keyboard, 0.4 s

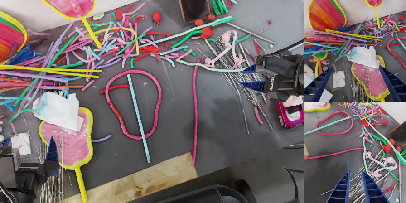R 239 868 202, -63 76 14, 20 -1 98, 24. L -296 851 37, -1 58 81, 100 0 2, 102. Camera 1002, 0 99 16, 100 0 0

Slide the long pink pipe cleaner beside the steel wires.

R> a33 f21 s18 i2 q33 l11 x1
